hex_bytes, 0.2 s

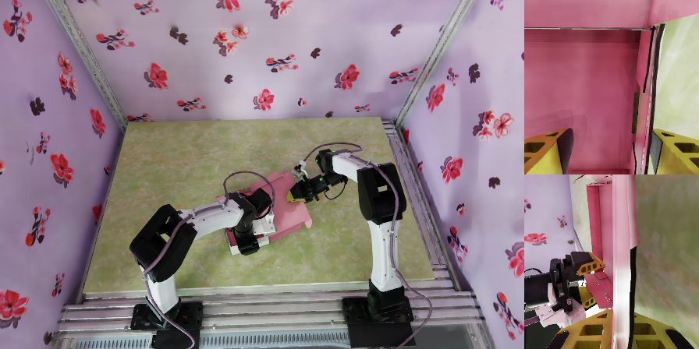R 99 911 498, -87 40 -31, 37 92 14, 2. L -42 958 369, 6 100 1, 31 -1 -95, 54. Camera 986, 1 84 55, 100 -1 0

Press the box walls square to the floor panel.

804803801800800800FFF7F980480A7E58097F76C1
